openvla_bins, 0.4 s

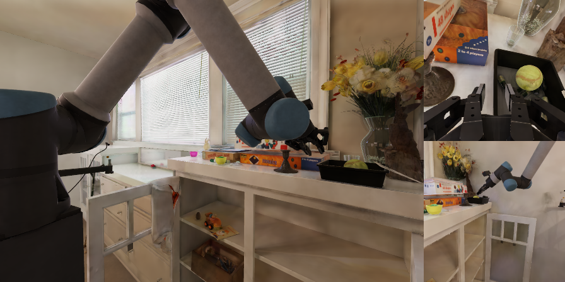R 352 31 589, 66 60 45, 69 -24 -69, 30. Camera 148, -1 -100 -3

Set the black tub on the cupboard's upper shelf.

148 143 141 128 128 128 90
